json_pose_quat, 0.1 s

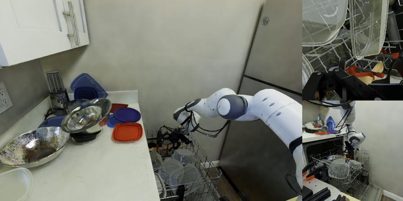R 695 179 -241, 2 66 -75, 46 66 59, 81. Camera -98 522 528, 88 -25 -41, -27 -96 2
{"arm": {"position": [0.695, 0.179, -0.241], "rotation": [0.077, -0.225, -0.907, -0.346], "gripper": 0.081}}

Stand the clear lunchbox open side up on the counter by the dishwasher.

{"arm": {"position": [0.700, 0.206, -0.269], "rotation": [0.085, -0.220, -0.908, -0.346]}}
